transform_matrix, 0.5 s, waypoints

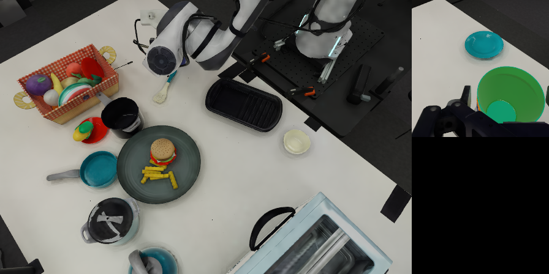R 393 -310 112, -54 -62 -57, -76 66 0, 88. Camera 786 289 769, -30 -34 -89, -75 66 0
matrix: -0.373 -0.755 -0.539 0.393 -0.435 0.656 -0.617 -0.310 0.819 0.005 -0.573 0.112; gripper: 0.088

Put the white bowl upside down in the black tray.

matrix: -0.178 -0.929 -0.323 0.374 -0.430 0.369 -0.824 -0.097 0.885 -0.008 -0.465 0.122
